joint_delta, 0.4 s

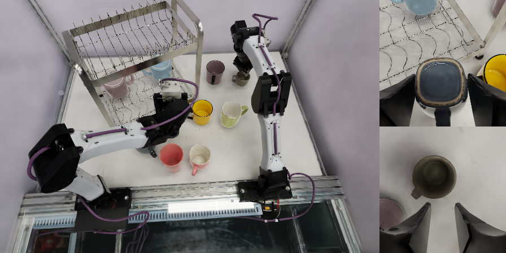R joints 7 140 138 -72 29 56, 519 -300 113, 30 -45 -84, -81 -59 3, 31. L joints -59 89 55 1 -53 -27, 313 33 180, 95 -2 -31, -2 -100 0, 62. Camera -155 -4 857, 47 -3 -88, -6 -100 0

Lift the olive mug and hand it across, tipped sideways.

R484482453562489471499 L511513487590503552481
